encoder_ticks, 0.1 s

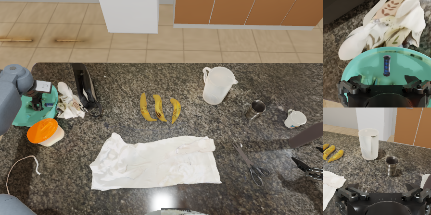R joints -129 52 109 122 51 -34 -51, 296 -461 238, 76 29 -58, 35 -94 -1, 103. L joints 148 31 -101 -53 4 0 58, 609 623 70, 27 25 -93, -96 3 -28, 99. Camera 109 31 889, 49 0 -87, 0 -100 0
584,2640,3291,3431,2626,1657,1468,103,3734,2402,893,1447,2090,2045,2712,99

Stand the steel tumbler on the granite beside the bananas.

584,2640,3291,3431,2626,1657,1468,103,3734,2400,895,1442,2091,2047,2711,103
